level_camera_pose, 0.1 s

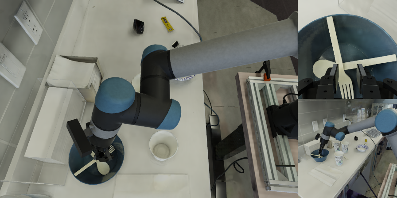R -166 605 127, -35 91 -22, -54 0 84, 25. Camera 685, 0 89 46, 100 0 0
R458651282465591478446500584025

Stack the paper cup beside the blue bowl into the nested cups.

R480640279473596493448491585025
